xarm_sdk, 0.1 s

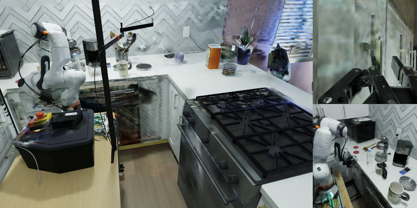R 334 227 -152, 51 -34 -79, -85 -5 -53, 31. Camera -1355 -348 727, 85 -16 -50, -19 -98 0
arm.set_servo_cartesian([334.1, 227.2, -152.3, -146.3, -18.5, -98.6])
arm.set_gripper_position(295)

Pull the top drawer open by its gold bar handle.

arm.set_servo_cartesian([339.7, 226.8, -152.1, -145.4, -18.0, -99.5])
arm.set_gripper_position(289)
